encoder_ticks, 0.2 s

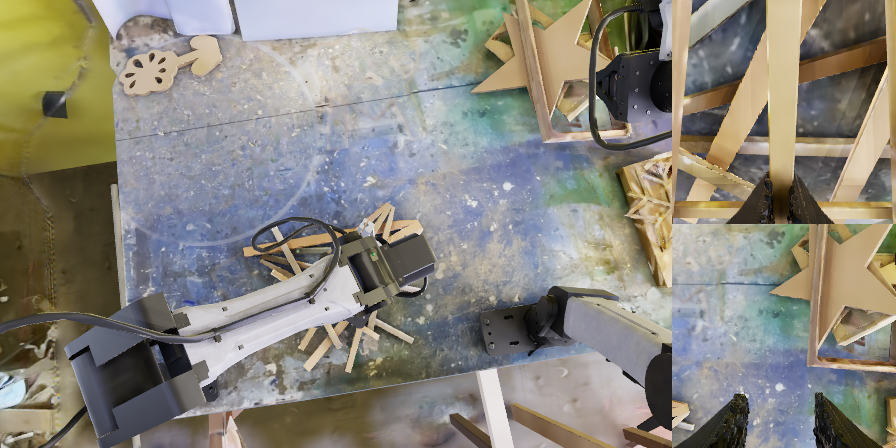R joints -14 73 90 -79 -12 -13, 272 -339 299, 50 10 -86, 5 -100 -8, 34. L joints -74 110 76 -63 -2 -33, 95 12 47, 0 14 -99, -65 -75 -11, 9. Camera 52 16 820, 20 -3 -98, -15 -99 0
1890,2878,3071,1149,1914,1905,34,1211,3299,2908,1329,2023,1667,9

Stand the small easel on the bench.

1916,2752,2927,1277,1718,1931,31,1271,3190,2933,1352,2105,1790,0
